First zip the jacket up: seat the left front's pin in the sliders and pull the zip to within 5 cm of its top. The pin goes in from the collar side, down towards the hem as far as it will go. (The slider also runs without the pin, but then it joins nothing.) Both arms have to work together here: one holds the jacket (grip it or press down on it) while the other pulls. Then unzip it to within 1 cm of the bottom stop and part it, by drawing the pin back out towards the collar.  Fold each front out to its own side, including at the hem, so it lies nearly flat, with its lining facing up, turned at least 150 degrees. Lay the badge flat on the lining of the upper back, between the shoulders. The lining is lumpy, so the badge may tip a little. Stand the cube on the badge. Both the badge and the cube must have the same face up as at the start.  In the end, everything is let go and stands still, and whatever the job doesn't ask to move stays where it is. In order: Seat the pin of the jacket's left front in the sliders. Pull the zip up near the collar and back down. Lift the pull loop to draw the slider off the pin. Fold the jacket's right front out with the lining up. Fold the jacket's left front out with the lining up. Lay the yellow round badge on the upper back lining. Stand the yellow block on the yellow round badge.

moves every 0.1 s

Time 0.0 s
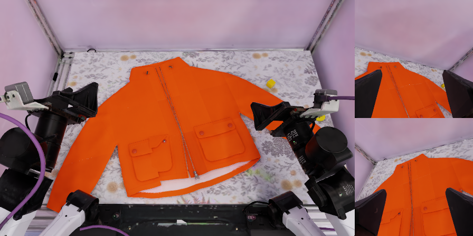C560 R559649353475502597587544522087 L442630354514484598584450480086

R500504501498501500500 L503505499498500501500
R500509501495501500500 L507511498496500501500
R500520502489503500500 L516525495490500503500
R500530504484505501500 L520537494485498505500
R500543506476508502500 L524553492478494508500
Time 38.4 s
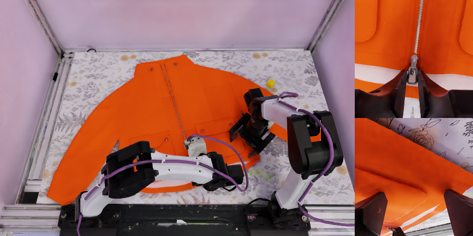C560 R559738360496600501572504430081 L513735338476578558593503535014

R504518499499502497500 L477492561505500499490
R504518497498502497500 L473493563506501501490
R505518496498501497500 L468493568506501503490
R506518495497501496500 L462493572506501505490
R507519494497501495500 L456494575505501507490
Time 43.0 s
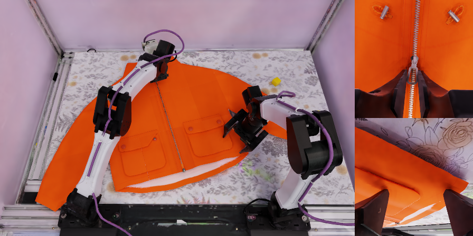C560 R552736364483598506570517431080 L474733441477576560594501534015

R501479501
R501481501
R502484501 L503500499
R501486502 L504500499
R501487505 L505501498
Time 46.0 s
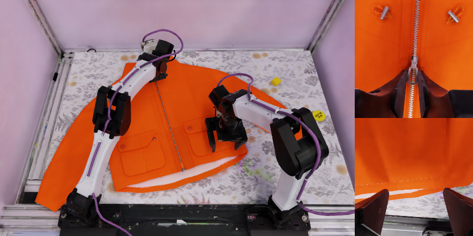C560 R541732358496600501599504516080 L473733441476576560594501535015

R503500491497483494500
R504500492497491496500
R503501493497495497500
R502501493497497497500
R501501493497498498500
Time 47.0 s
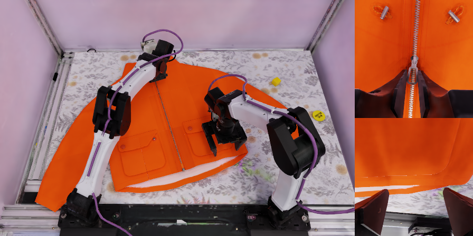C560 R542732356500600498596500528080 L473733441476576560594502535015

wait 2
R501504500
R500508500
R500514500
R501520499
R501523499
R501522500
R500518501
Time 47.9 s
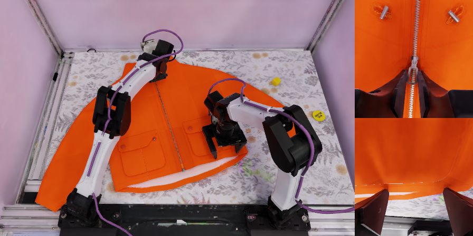C560 R543736354502600496596500528080 L473733441476576560594502535015

R498518503
R498516505502501502500
R498517504
R498517505502501502500
R498517505
R498516505
R497516505502501502500
R497517505
R498516505
R498516505
R498517504
R498517505502501502500
R497516505502501502500
R498516504
R497516505502501502500
R498517505
R498517505 L499500504501500500490
R498516505 L499499506502501500490
R497516505502501502500 L497499513504502501490
R498517505 L497498519507504502490
R498516505 L497498527509505503490
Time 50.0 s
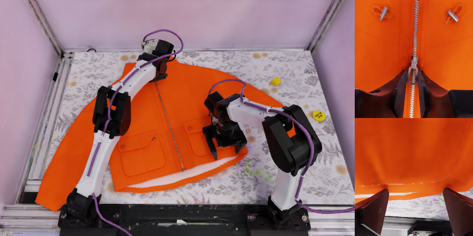C560 R543737354502600496596500528080 L473733441477576561594503533015

R497516505502501502500 L495497535512505502490
R497516505502501502500 L493498539513504502490
R497516505502501502500 L492498542515504502490
R498516505 L493497539514503501490
R498516505 L492494539515502500490
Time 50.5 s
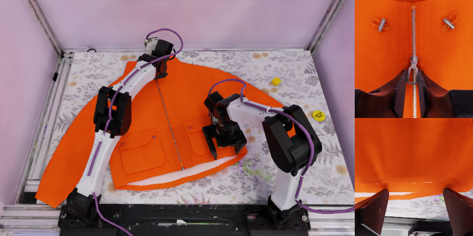C560 R543737354501600496596500528080 L474734446479573565597505525015

R499516504 L490493535514500500490
R499516504 L489493532513498499490
R500516503 L488493529512497499490
R500516503 L487493528511497499490
R500516503 L487493527511496499490
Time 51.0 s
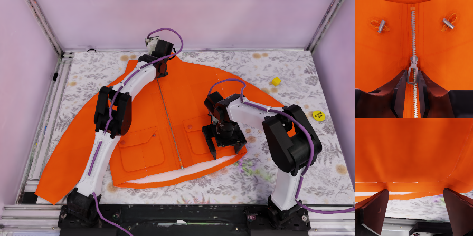C560 R542737355500600496596501527080 L474734448481572567597505523015

R500516503 L487494527511496499490
R500516503 L488493526511496499490
R500516502 L489492522510496499490
R500516502 L492492515507497500490
R501516502 L495493509505498501490
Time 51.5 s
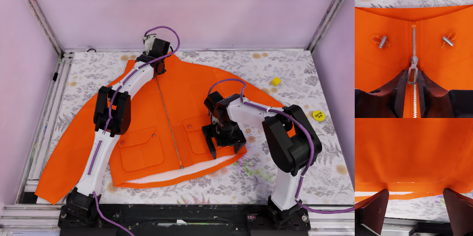C560 R542737355500600497596501527080 L472734453481567572597501524015

R501516502 L496493506504498501490
R501516502 L497494503503498501490
R501515502 L498496500
R501515502 L498498498
R501515501 L499500496
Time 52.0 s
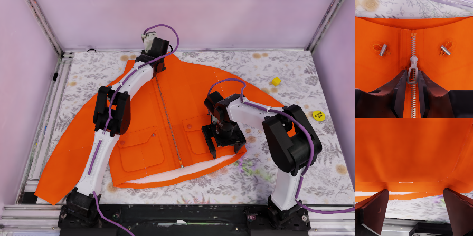C560 R542737355500600497596501528080 L471732456479564574596500526015

R502515501 L500501496
R502515501 L501502495
R502515501 L501502495
R502515501 L502502495
R502515501 L502503495
R502515501 L502503495
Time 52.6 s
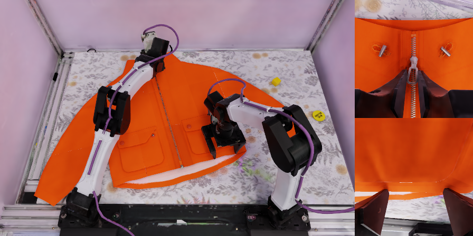C560 R542737355499600497596501528080 L471732456478563574596501527015

R502515501 L502502495
R502515501 L503501496
R502515501 L503500496
R502515501 L504499496
R502515501 L504499496
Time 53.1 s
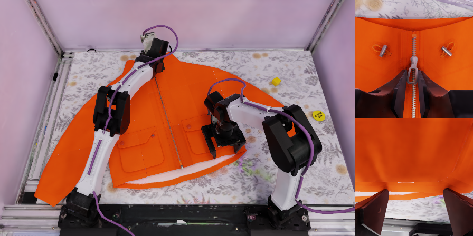C560 R542737355499600497596501528080 L470733455478564574596501527015

R502515501 L504499497
R502515501 L504499497
R502515501 L504498497
R502515501505501500500 L504499497
R501515502510501502500 L504499497
R501514503518501504500 L504499497
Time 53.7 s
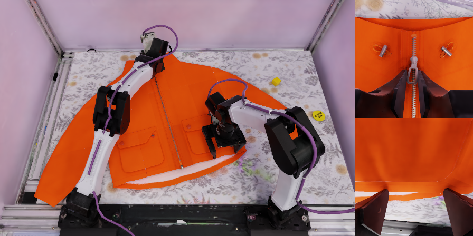C560 R542737355497600502596503528080 L470733455478564574596501528015

R500514504523502505500 L504499497
R500514505523502504500 L504500494498502499490
R500514505521503502500 L505500492497502499490
R500515505513503500500 L506500488497502499490
R501516505508504498500 L509499486497502498490
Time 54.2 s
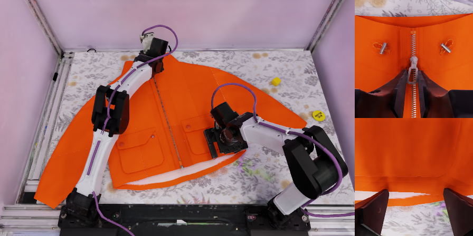C560 R541736355489596524595504530080 L469732453477565572596503527015

R502517504504504498500 L512500476498502498490
R502517504503504498500 L515499470499502497490
R503517503503504497500 L520499465500502497490
R504517502502505497500 L527495466501502497490
R505517502502505497500 L529496467502502497490
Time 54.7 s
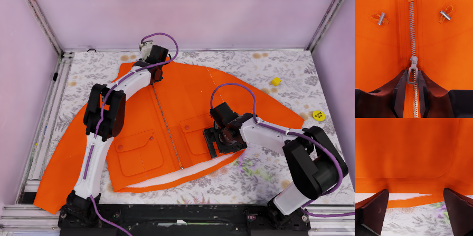C560 R540736356488596526595504531080 L469732440477569569596505527015

R505517502502505497500 L528498466502501496490
R505517502502505497500 L527501464502501496490
R505517502502505497500 L527501464503501496490
R505517502502505497500 L527501463503501496490
R505517502502505497500 L526501463503500496490
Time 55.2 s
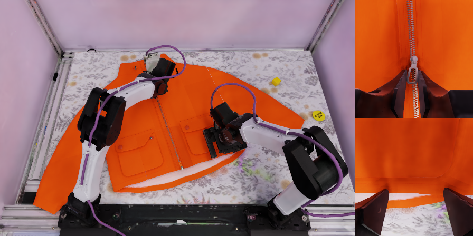C560 R540736356488596526595504531080 L474732423478570568596505526015

R505517502502505497500 L525501463502500496490
R505517502502505497500 L524501464502500496490
R505517502502505497500 L523502465502500497490
R505517502502505497500 L522502466502499497490
R505517502502505497500 L521502468502499497490
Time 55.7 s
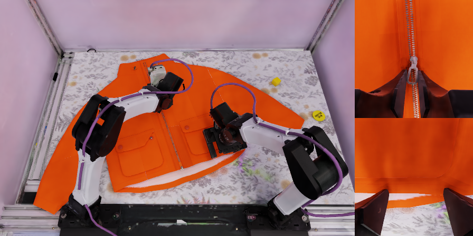C560 R540736356488596526595504531080 L479731409479570568597505526015

R505517502502505497500 L520503469502499497490
R505517502502505497500 L519502471502500497490
R505517502502505497500 L518503472
R505517502502505497500 L517503475
R505517502502505497500 L516503477
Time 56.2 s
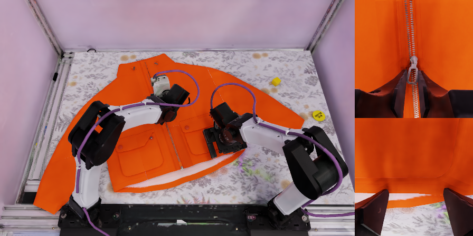C560 R540736356488596526595504531080 L483731397479570568597503526015

R505517502502505497500 L514502483
R505517502502505497500 L512502489
R505517502502505497500 L510502494
R505517502502505497500 L509502498
R505517502502505497500 L509502498
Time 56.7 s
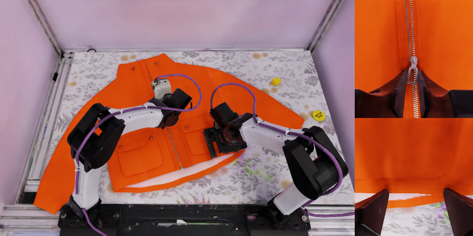C560 R540736356488596526595504531080 L484731394479570568596503527015

R505517502502505497500 L509502498
R505517502502505497500 L509502498
R505517502502505497500 L508502499
R505517502502505497500 L507503500
R505517502502504497500 L507503501
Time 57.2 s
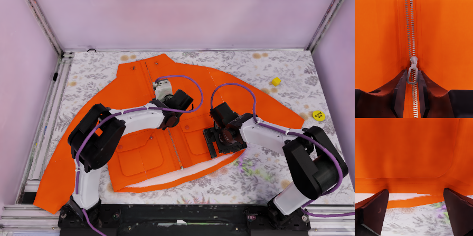C560 R540736356488596526595504531080 L484731393478569569596504527015

R505517502502504497500 L507503501
R505517502502504497500 L506503501
R505517502502504497500 L506503502
R505517502502504497500 L506503502
R505517501502504497500 L506503502
R505517502502504497500 L506503502
R505517502502504497500 L505503501
R505517502502504497500 L504503501
R505517502502504497500 L503503500
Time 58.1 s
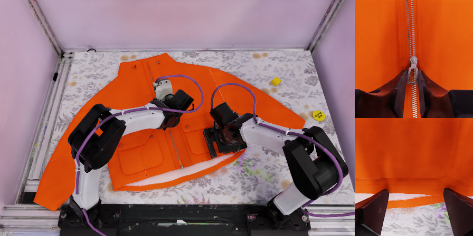C560 R540736356488596526595504530080 L485731394479568570596502527015

R505517502502504496500 L502503500
R505517501501504496500 L501503499
R505517502502503496500 L501502499
R505517502502503496500 L501502499
R506517501501503496500
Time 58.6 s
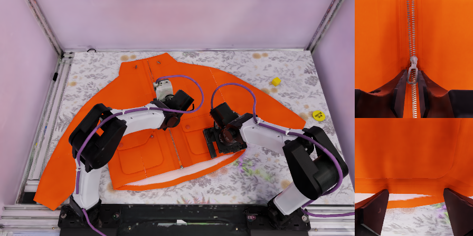C560 R540736356488596526595504530080 L485732394479569570596502527015

R506517502502503496500
R506517502502503496500
R505517502502503496500
R506517501501503496500
R506517502502503496500 L502499495
R505517501501503496500 L503499491
R506517502502503496500 L506499484
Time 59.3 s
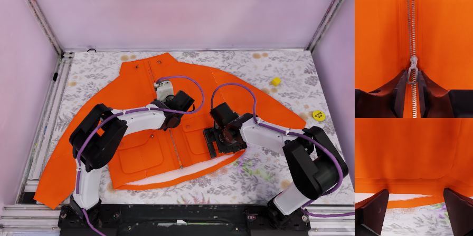C560 R540736356488596526595504529080 L486732393480569569596502526015

R506517501501503496500 L506499478
R506517501501503496500 L506499472
R505517501501502496500 L507498469
R505517501501502496500 L508494467
R505517501501502496500 L508490466502499497490
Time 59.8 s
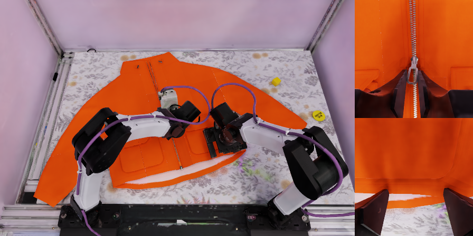C560 R540736356488596526596504529080 L489734384478570568597505526015

R505517502502502496500 L509492460
R505517501501502496500 L510491459501499497490
R505517501501502496500 L509491460502498496490
R506517501502502496500 L509491461502497496490
R505517501501502496500 L509491461503496495490
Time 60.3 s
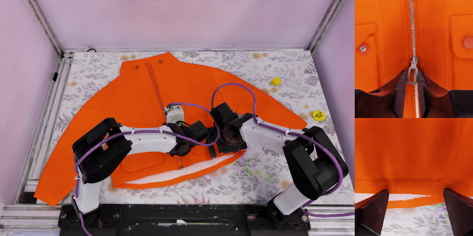C560 R540736356488596526596504529080 L494734367479571568597507522015

R505517501501502496500 L509492462503496495490
R506517501501502496500 L508492463503496495490
R506517501501502496500 L508492465503496494490
R506517501501502496500 L507492468503495494490
R506517501501502496500 L506492470503495495490
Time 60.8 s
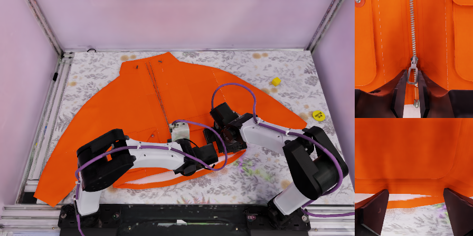C560 R540736356488596526596504528080 L498735352480571568597507522015

R506517501502502496500 L506493472503495495490
R505517501501502496500 L506493474503495496490
R506517501501502496500 L505494477503496497490
R506517501501502496500 L504494481502496498490
R506517501501502496500 L502495488503496499490
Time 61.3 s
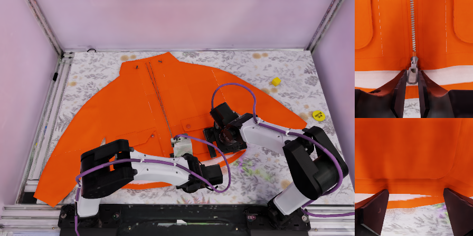C560 R540736356488596526596504528080 L501735340482571568597502524015

R506517501501502496500 L500496493503496500490
R506517501501502496500 L500496496502498501490
R506517501501502496500 L499496498
R506517501501502496500 L498496502
R507517501501502496500 L498496505
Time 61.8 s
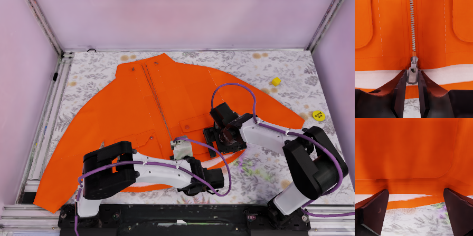C560 R540736356488596526596504529080 L501735339481570568597501526014

R507517501501502496500 L497496506
R507517501501502496500 L497496507
R507517501501502496500 L497496507
R507517501501502496500 L497496507
R507517501501502496500 L497496507
R507517501501502496500 L497496507
R507517501501502496500 L497496507
R507517501501502496500 L497496507
R507517501501502496500 L498496505
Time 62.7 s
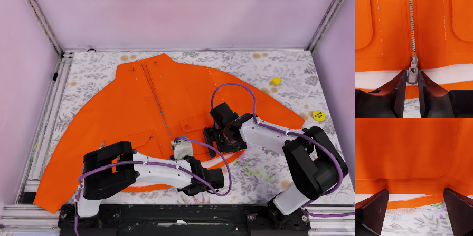C560 R540736356488596526596504529080 L501735339481570568597502525015

R506517501501502496500 L499496505
R507517501501502496500 L499496504
R507517501501502496500 L499496504
R507517501501502496500 L499496504
R507517501501502496500 L499496504
R507517501501502496500 L499497503
R507517501501502496500 L499497503
R507517501501502496500 L499497503
R507517501501502496500 L499497503
R507517501501502496500 L499497503
R507517501501502496500 L499497503
R507517501501502496500 L499497503
R507517501501502496500 L499497503
R507517501501502496500 L499497503
R507517501501502496500 L499497502
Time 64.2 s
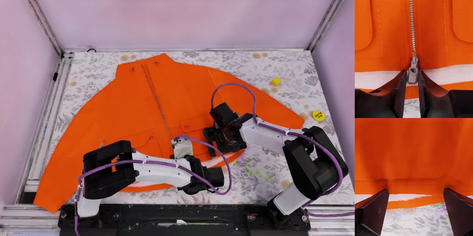C560 R540736356488596526596505529080 L501734339481571568597503525015

R507517501501502496500 L499498502
R507517501501502496500 L499498502
R507517501501502496500 L499498501
R507517501501502496500 L499498501
R507517501501502496500 L499499501
R507517501501502496500
R507517501501502496500
R507517500501502496500
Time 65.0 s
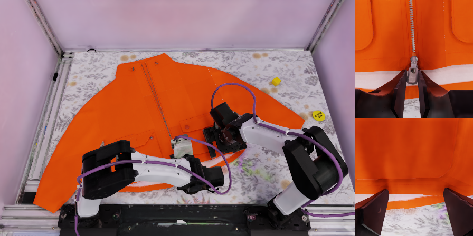C560 R540736356488596527596505529080 L501734339481571568597502525015

R507517500501502496500
R507517500501502496500
R507517500501502496500
R507517500501502496500
R507517500501502496500 L500500500500500500514
R507517500501502496500 L500501500500500500513
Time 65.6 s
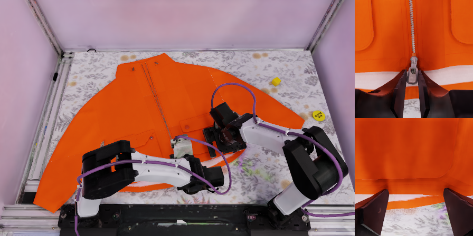C560 R540736356487596527596505529080 L502734340481570569597501525020

R507517500501502496500 L500501500500500500511
R507517500501502496500 L498502497
R507517500501502496500 L497503495497500502500
R507517500501502496500 L497503495497500502500
R507517500501502496500 L497501495497500502500
R507517500501502496500 L497498494497500502500
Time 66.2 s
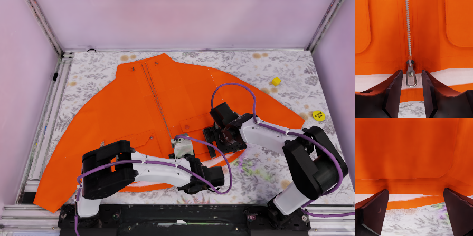C560 R540736356487596527596505529080 L502733341482568571597500525026

R507517500501502496500 L499487493497500501500
R507517500501502496500 L501476491497500500500
R507517500498502495500 L501476491496500499500
R506517500496501494500 L499481491494500499500
R505518500490500492500 L490494493484500498500
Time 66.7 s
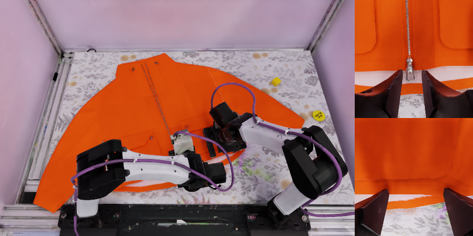C560 R540736356488596525596504529080 L503726341482569570596498526026

R503517500485499491500 L484504494474500496500
R503518499482498491500 L477510497462499492500
R502518497480498491500 L472515496454500489500
R502520496483497493500 L473521490449503488473
R501520496486496495500 L478524484448506486473
